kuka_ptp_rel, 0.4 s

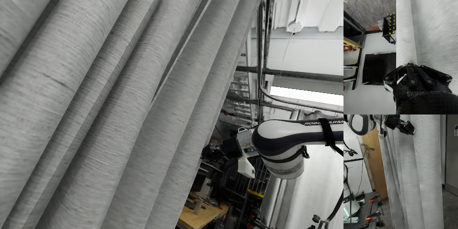R joints 11 -37 -29 -148 3 168 -24, 526 -163 501, 82 -1 -57, 1 100 -1, 4. Camera 200 439 474, 66 -72 20, -73 -55 41

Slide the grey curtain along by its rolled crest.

PTP_REL {A1 0.20, A2 -0.07, A3 -0.27, A4 0.05, A5 -0.26, A6 -0.13, A7 0.06}
GRIP(44.1)
